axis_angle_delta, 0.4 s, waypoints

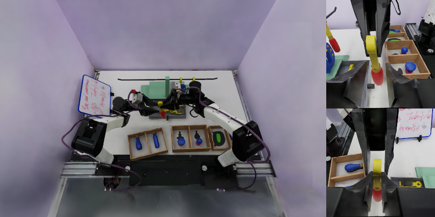R 280 17 250, -2 99 -12, 100 2 -2, 12. L 275 43 231, -2 -100 10, -100 1 -5, 34. Camera -165 7 950, 52 1 -86, 0 -100 -1

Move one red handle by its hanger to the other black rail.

right position: 0.0 0.0 0.0; gripper: 0.0
left position: 0.2 -1.2 -0.7; rotation: -0.38 0.81 0.45 3.9; gripper: 3.4
